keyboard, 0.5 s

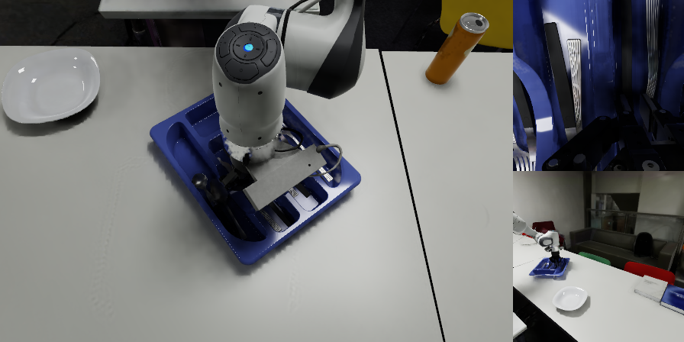R -3 590 271, 1 100 1, -81 1 -59, 16. Camera 610, 0 89 45, 100 -1 0

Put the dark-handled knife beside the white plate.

> d5 r3 w4 x1
